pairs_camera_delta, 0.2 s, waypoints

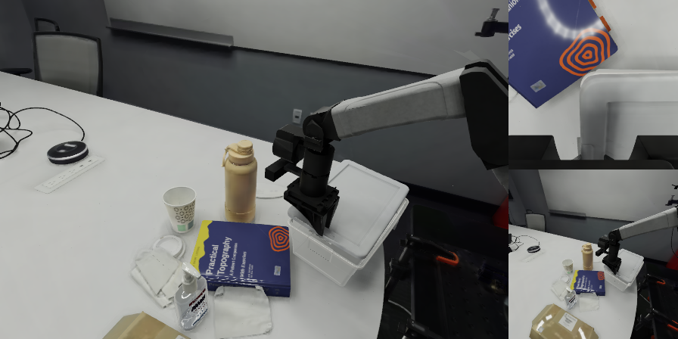R 157 133 640, -3 82 57, 65 -41 64, 22. Camera 619, 4 -82 -57

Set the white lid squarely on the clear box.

position x=-4 y=+9 z=-3 rotation rx=-0.7 ry=+0.8 rz=+0.4 grip=-22
